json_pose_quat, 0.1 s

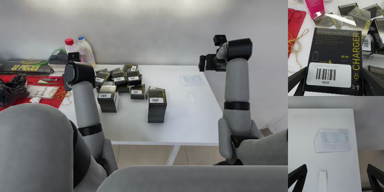R 626 -245 184, 72 -2 -70, -2 -100 1, 90. L 551 329 146, 70 13 -70, 18 -98 0, 75. Base. Camera 64 63 562, 70 0 -72, 0 -100 0
{"right": {"position": [0.626, -0.245, 0.184], "rotation": [0.008, 0.921, -0.005, 0.389], "gripper": 0.090}, "left": {"position": [0.551, 0.329, 0.146], "rotation": [0.034, -0.919, -0.082, -0.385], "gripper": 0.075}, "base": [0.000, 0.000, 0.000]}

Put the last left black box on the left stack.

{"left": {"position": [0.537, 0.309, 0.146], "rotation": [0.026, -0.920, -0.057, -0.386], "gripper": 0.059}}
